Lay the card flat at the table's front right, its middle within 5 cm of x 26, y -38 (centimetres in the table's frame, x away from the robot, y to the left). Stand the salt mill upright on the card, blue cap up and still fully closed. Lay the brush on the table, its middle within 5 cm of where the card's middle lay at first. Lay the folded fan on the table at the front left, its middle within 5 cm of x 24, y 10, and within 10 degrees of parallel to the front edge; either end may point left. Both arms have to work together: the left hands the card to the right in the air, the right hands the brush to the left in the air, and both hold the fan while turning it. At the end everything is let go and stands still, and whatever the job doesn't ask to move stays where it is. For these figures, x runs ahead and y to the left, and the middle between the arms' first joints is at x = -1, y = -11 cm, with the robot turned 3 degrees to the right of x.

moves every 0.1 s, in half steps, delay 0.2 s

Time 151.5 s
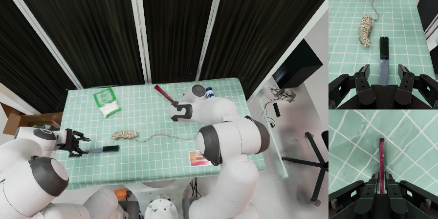C566 R526790378486598515427500431011e549650288 L395769315561579505507501400057e411633248

R497452493 L552478547504518518500
R497452490 L550476548505518521500
R497450490 L552474552505520523500
R497460490 L540480541504514522500
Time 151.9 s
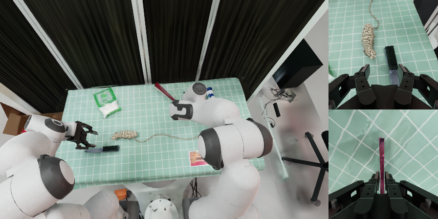C566 R526784379486598517427502432011e549648284 L405766324559581500494504400057e414633249

R493460485 L542480545504514522500
R491462481 L545480547505516523500
R486458478 L552476554507520525500
R488466482 L540480543505514521500
